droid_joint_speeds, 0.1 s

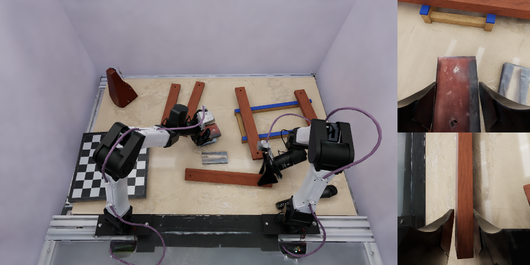R joints -10 110 46 -65 -54 -97, 169 -215 27, -22 86 -46, 83 -8 -55, 28. L joints -31 113 59 20 33 24, 373 -15 63, 32 -83 -46, -94 -33 -6, 63. Camera -159 -1 963, 51 2 -86, 0 -100 -3

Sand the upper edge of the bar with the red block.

[-0.03, -0.41, -0.24, 0.32, -0.05, -0.09, 0.37, 0.01, 0.00, 0.01, -0.02, 0.01, 0.01, 0.75]
